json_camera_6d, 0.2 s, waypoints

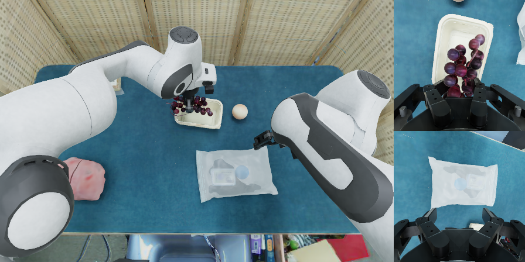R 217 44 684, -28 39 88, -94 4 -33, 85. L -28 -100 840, 1 40 92, 6 92 -40, 39. Camera 860, 1 -37 -93
{"right": {"position": [0.217, 0.044, 0.684], "rotation": [0.166, 0.920, -0.356, -0.944, 0.044, -0.326], "gripper": 0.085}, "left": {"position": [-0.028, -0.100, 0.840], "rotation": [0.998, -0.058, 0.018, 0.060, 0.916, -0.397], "gripper": 0.039}}

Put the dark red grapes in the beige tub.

{"right": {"position": [0.217, 0.044, 0.684], "rotation": [0.165, 0.919, -0.358, -0.944, 0.042, -0.327], "gripper": 0.085}, "left": {"position": [0.010, -0.098, 0.845], "rotation": [0.992, 0.117, -0.044, -0.125, 0.920, -0.370], "gripper": 0.000}}
